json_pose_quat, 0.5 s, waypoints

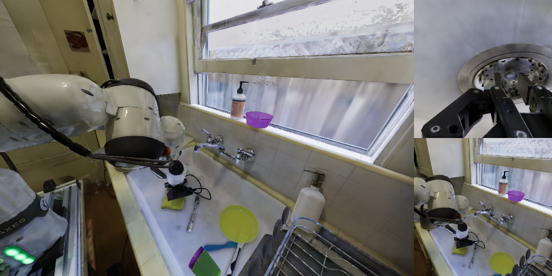R 493 141 -188, 16 48 -86, -93 36 2, 25. Camera 239 -460 499, 58 67 -46, 76 -65 1
{"arm": {"position": [0.493, 0.141, -0.188], "rotation": [0.208, -0.543, 0.799, 0.157], "gripper": 0.025}}

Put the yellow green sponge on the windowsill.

{"arm": {"position": [0.481, 0.113, -0.137], "rotation": [0.179, -0.618, 0.756, 0.123], "gripper": 0.026}}
